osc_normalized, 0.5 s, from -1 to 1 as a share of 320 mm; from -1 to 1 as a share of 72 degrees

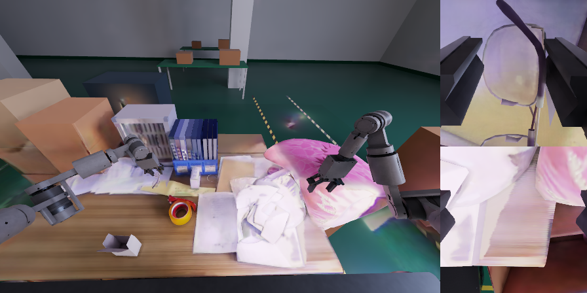R 494 -474 225, -2 1 -100, 2 -100 -1, 74. L 734 371 71, 28 0 -96, 22 -97 6, 38. Base. Camera 103 -2 812, 77 -3 -64, -2 -100 2

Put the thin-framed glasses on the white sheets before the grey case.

[0.000, 0.000, 0.000, 0.000, 0.000, 0.000, -1.00, 0.096, 0.473, -0.145, 0.068, -0.041, 0.026, 0.08, 0.000, 0.000, 0.000]
